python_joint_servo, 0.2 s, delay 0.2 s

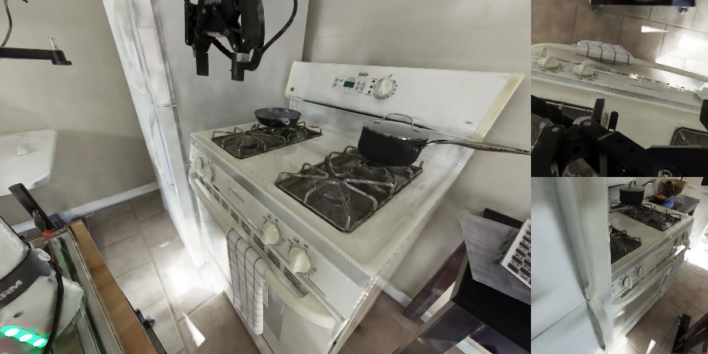R joints -3 -28 -9 -129 -6 97 -13, 372 -107 250, -10 0 -99, -2 100 1, 88. Camera 139 -407 284, 66 53 -53, 65 -76 4
arm.servo_j([-0.059, -0.483, -0.166, -2.249, -0.096, 1.690, -0.220])
arm.gripper.move(0.088)

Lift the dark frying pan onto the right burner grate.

arm.servo_j([-0.050, -0.400, -0.174, -2.206, -0.036, 1.761, -0.217])
arm.gripper.move(0.046)
